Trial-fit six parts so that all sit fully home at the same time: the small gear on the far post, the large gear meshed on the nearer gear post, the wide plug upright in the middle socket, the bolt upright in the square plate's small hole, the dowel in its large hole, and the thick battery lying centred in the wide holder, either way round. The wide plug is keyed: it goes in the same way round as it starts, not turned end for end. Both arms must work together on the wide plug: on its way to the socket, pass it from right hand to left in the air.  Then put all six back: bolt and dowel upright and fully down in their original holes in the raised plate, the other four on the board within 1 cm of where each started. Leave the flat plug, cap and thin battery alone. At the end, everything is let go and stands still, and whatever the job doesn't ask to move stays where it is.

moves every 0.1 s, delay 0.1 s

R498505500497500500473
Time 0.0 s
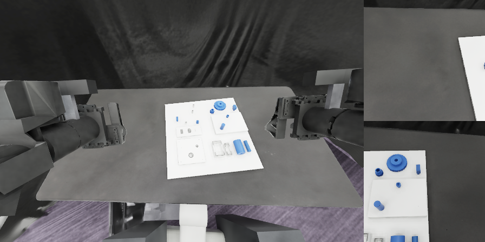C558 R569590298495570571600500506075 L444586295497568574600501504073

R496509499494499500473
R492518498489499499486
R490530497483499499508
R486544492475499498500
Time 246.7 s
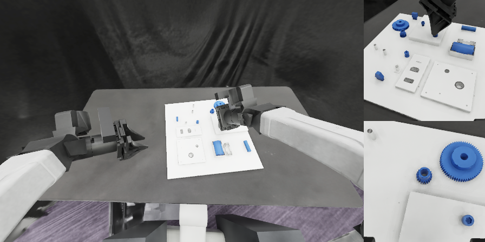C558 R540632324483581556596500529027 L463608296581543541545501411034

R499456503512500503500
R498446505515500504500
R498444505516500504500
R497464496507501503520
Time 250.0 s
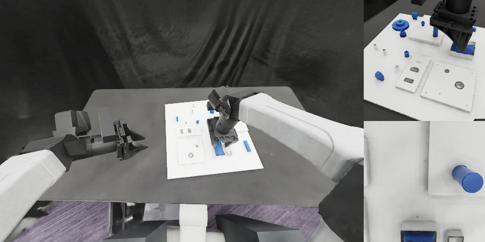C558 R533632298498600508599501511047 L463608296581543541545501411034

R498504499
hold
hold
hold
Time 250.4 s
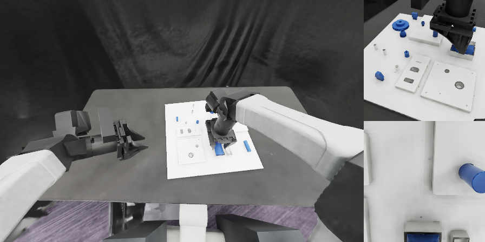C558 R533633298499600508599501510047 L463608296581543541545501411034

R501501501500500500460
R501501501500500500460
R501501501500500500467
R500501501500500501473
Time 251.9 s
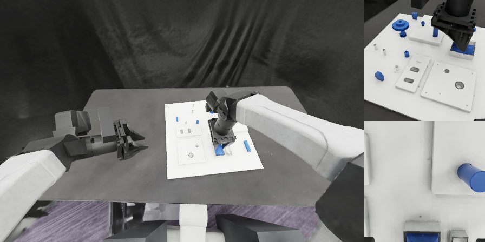C558 R533630298498599510599501511027 L463608296581543541545501411034

R525457504510500504490
R540472504507500501490
R548484501503499499490
R545490497501497499490
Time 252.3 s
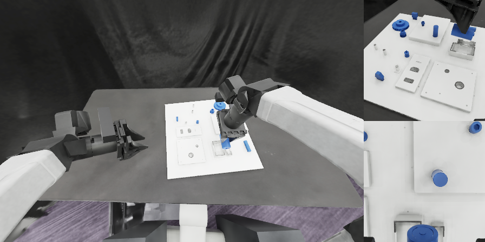C558 R542622301497598518600502507027 L463608296581543541545501411034

R538495496502495499490
R532499496503494500490
R521497497504494500490
R511499500503495501490
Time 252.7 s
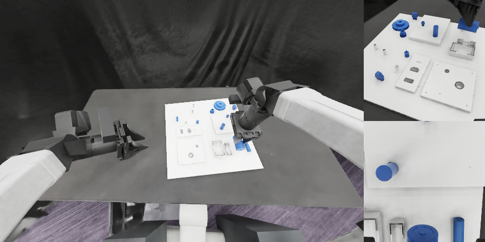C558 R554626299499599513600500508027 L463608296581543541545501411034

R503501502503496501490
R501501502503497501490
R501506499500497501490
R501508498498498501490
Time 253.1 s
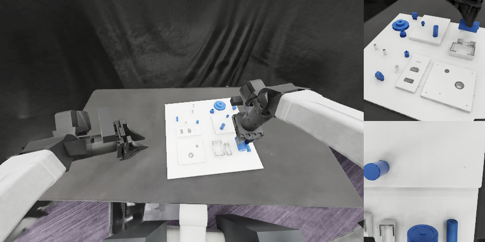C558 R555627300499599514600500510027 L463608296581543541545501411034

R501511498497498501490
R501511498497498501490
R501510498
R501508498498499501490
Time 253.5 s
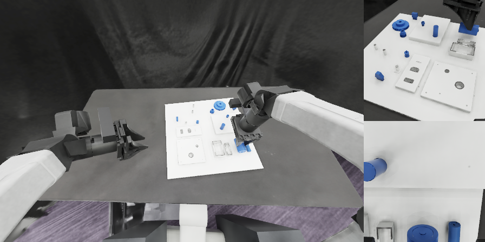C558 R555630299499599511599500510027 L463608296581543541545501411034

R501509498498499500490
R501511498497499500490
R501508498
R501504499
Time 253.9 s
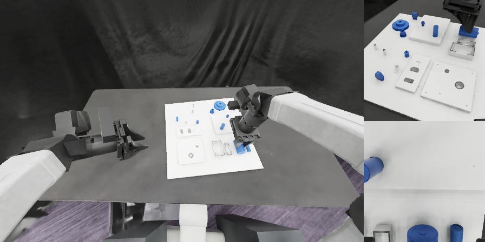C558 R555633299500600507599499510027 L463608296581543541545501411034

hold
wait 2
R501501500500499501517
R501501500500499501517
R501501500500499501516
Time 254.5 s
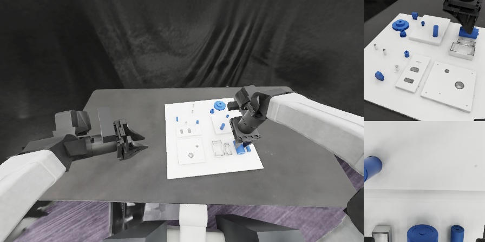C558 R555633299500600508599499511044 L463608296581543541545501411034

hold
hold
hold
hold
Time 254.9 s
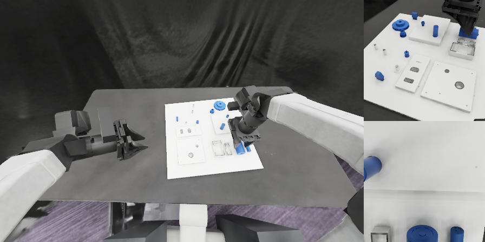C558 R555633299499600507599500511042 L463608296581543541545501411034

hold
R499489501503500500500
R499479502507500501500
R497464504512500502500
R496449507517501502500
R507448504515501502500
R518456498511501501500
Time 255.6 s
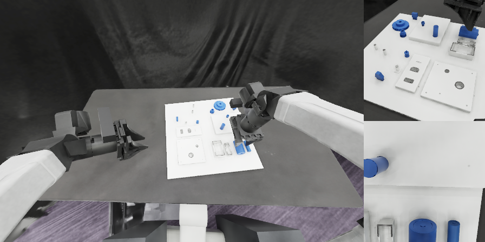C558 R555625300497598517599501512042 L463608296581543541545501411034

R518473495505501500500
R521480490
R519483486
R518481483
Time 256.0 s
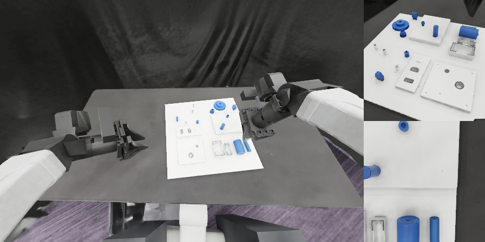C558 R561620301497597522600501510042 L463608296581543541545501411034

R518480482
R515481482
R511483482
R509485482
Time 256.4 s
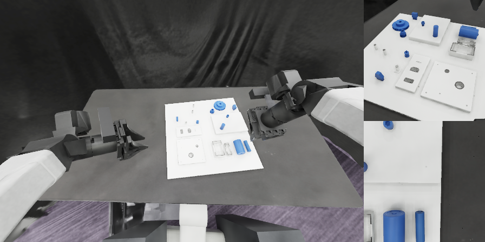C558 R567617300497597523600501510042 L463608296581543541545501411034

R507486483
R507486483
R508486483
R506486484
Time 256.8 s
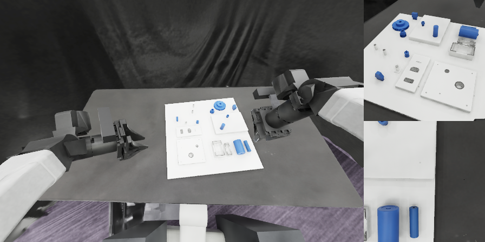C558 R569616298497597523599501510042 L463608296581543541545501411034

R504487485
R501488486
R500488487
R500488487
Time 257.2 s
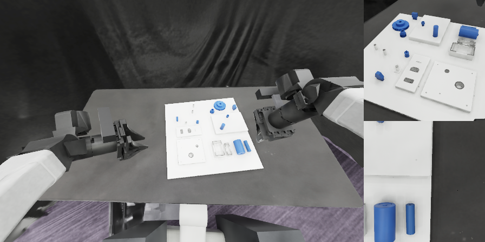C558 R570616298497597523599501511042 L463608296581543541545501411034

R500488487
R500490489
R500494493
R500499497
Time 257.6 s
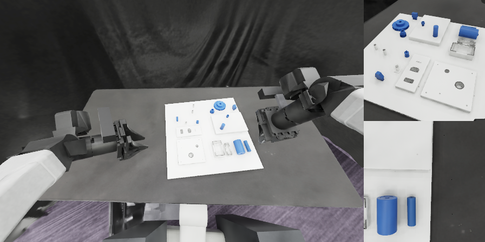C558 R570612295497597523599501511042 L463608296581543541545501411034

hold
hold
R500501502
R500501502
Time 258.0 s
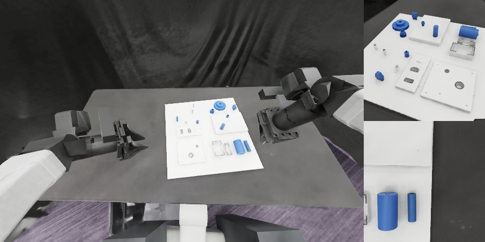C558 R570612294497598521599501511042 L463608296581543541545501411034

R499501502
R500501502
R500501502
R500501502
R500501502
R500501502
R500501502
R500501502
R500501502
R500501502
R500501502
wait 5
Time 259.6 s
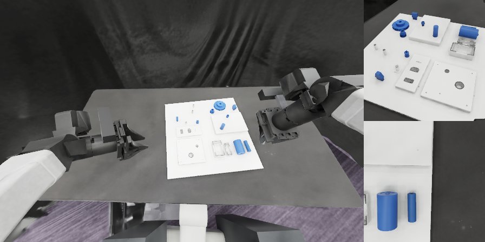C558 R570613294497598521599501511042 L463608296581543541545501411034

hold
hold
hold
hold
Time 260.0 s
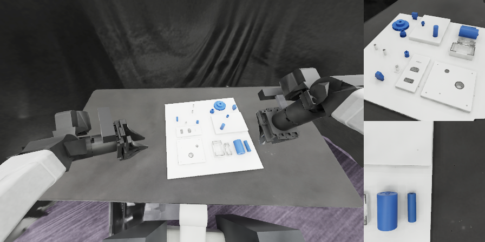C558 R570613294497598521599501511042 L463608296581543541545501411034

hold
hold
hold
hold
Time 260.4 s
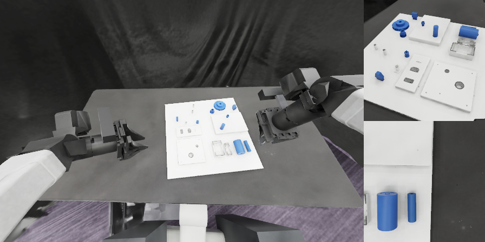C558 R570613294497598521599501511042 L463608296581543541545501411034

hold
hold
hold
hold
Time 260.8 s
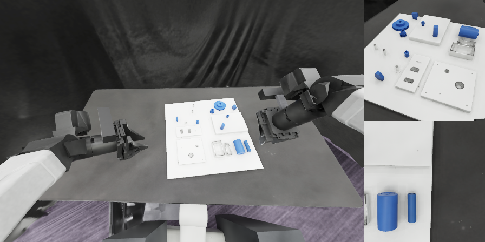C558 R570613294497598521599501511042 L463608296581543541545501411034

done
